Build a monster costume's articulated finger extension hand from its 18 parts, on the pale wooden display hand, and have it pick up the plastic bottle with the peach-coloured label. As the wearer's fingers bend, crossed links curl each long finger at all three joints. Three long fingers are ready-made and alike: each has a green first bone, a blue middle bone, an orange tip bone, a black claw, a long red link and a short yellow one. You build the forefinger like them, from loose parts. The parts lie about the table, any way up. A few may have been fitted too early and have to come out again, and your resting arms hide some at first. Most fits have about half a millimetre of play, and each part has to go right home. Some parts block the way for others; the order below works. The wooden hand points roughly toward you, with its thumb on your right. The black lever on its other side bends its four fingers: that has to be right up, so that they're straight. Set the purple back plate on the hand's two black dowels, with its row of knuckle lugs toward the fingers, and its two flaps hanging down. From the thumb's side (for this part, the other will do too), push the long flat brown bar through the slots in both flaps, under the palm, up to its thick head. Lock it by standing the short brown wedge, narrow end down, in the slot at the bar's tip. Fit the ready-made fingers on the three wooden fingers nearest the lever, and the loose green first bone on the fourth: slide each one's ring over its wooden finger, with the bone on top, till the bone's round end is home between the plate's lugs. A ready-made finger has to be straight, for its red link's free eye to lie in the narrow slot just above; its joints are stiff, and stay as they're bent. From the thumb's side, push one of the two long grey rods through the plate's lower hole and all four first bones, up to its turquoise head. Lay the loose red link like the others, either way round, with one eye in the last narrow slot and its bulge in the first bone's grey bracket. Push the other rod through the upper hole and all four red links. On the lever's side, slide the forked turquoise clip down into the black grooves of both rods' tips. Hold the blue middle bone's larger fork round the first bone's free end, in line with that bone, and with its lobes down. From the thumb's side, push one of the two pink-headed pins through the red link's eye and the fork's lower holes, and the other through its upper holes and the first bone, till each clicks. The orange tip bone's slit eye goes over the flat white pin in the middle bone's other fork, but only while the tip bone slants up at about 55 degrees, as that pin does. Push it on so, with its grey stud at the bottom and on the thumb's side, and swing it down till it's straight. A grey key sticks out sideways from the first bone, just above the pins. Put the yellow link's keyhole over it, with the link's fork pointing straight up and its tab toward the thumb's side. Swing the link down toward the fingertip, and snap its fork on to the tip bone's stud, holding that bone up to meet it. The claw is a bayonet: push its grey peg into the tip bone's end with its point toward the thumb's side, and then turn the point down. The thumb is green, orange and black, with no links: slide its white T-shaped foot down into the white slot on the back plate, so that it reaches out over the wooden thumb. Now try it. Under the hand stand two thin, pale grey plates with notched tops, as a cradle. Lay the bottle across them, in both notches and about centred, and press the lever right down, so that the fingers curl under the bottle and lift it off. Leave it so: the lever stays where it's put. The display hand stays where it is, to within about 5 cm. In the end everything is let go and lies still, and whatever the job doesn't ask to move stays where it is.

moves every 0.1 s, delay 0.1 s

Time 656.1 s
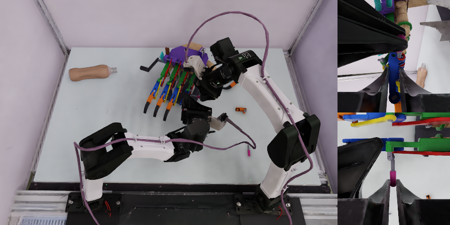C559 R521688375447583516538507592009 L510687376512503599498600497014

R492502505
R500500500500500500492
hold
hold
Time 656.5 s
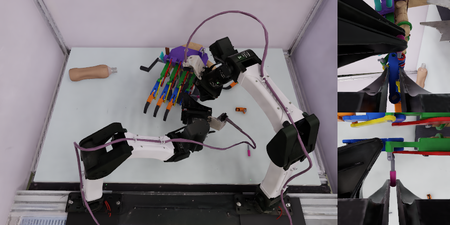C559 R521688375448584515539507592009 L510687376512503599498600497014

hold
R501500500
R503500499
R502501499
R502503500
R503504500
R503505501
R503505501
R502503500
R502503499
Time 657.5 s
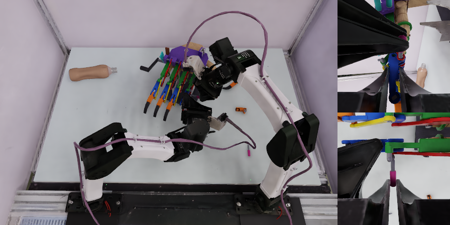C559 R520689375447583516538507592009 L511687376512503599499600497014

R504504498
R504503498
R503501498
R503499497
